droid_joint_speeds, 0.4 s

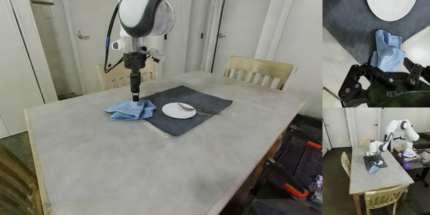R joints 16 41 3 -94 -2 135 -36, 644 223 71, -3 -1 -100, -82 57 2, 88. Camera 160 525 314, 66 -59 -45, -65 -76 3

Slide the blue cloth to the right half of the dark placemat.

[0.00, 0.02, 0.00, -0.02, 0.00, 0.05, 0.00, 0.45]
